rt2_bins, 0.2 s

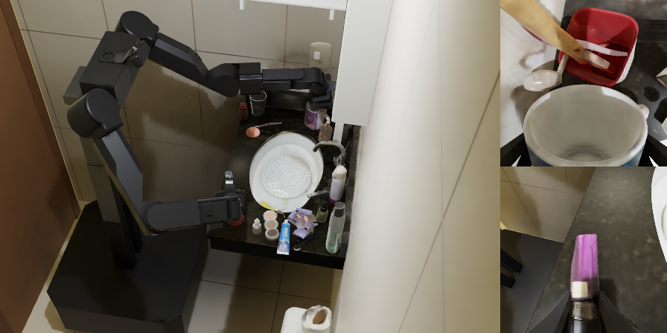R 497 -88 13, -21 76 -61, 96 27 0, 22. L 796 344 144, 32 40 -86, 18 -91 -36, 79. Base. Camera 813 -1452 1755, -11 65 -75, 98 17 0

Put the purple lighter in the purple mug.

0 127 125 138 123 125 136 228 119 133 135 128 130 134 82 128 128 128
